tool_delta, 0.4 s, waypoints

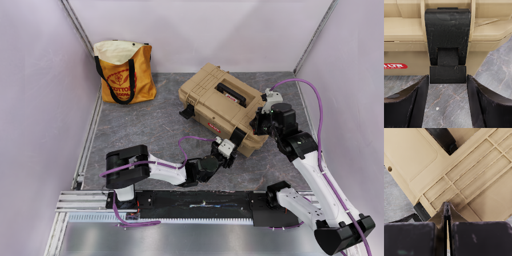R 217 716 421, -26 55 80, 96 19 19, 0. L 136 810 355, 66 13 74, 75 -1 -66, 50. Camera 954, -2 87 49, 100 3 0

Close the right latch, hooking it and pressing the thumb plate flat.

R481480506513495501500 L481500518502504503493
